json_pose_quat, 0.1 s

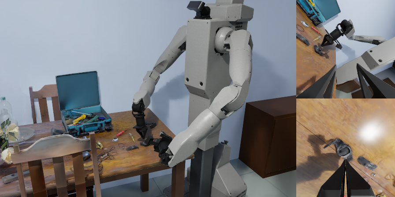R 449 -131 55, -8 16 -98, 92 39 -1, 1. L 500 98 177, -48 -87 12, -35 31 89, 52. Base. Head -23 60. Camera 1379 1114 894, -58 -74 -34, -79 61 0
{"right": {"position": [0.449, -0.131, 0.055], "rotation": [0.078, -0.552, -0.829, -0.046], "gripper": 0.001}, "left": {"position": [0.500, 0.098, 0.177], "rotation": [0.748, 0.587, -0.309, -0.011], "gripper": 0.052}, "base": [0.000, 0.000, 0.000], "head": [-0.410, 1.046]}

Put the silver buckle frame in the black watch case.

{"right": {"position": [0.449, -0.131, 0.050], "rotation": [0.074, -0.554, -0.827, -0.051], "gripper": 0.000}, "left": {"gripper": 0.054}, "base": [0.000, 0.000, 0.001], "head": [-0.409, 1.044]}
